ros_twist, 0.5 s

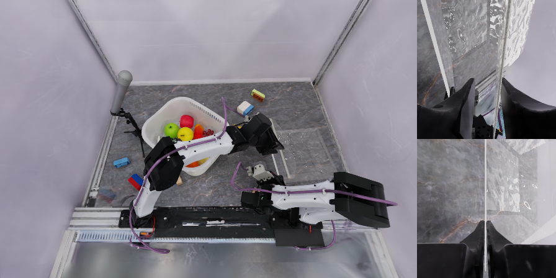R 161 -255 54, 86 -34 -38, 7 -67 74, 2. L 248 -237 146, 29 -74 -61, 9 -61 79, 27. Camera -112 15 853, 50 3 -87, 1 -100 -3

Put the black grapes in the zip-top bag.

right_twist: {linear: {x: 0.001, y: 0.002, z: 0.003}, angular: {x: 0.00, y: 0.00, z: 0.00}}
right_gripper: {position: 0.000}
left_twist: {linear: {x: -0.008, y: 0.058, z: 0.037}, angular: {x: 0.01, y: 0.01, z: -0.01}}
left_gripper: {position: 0.032}
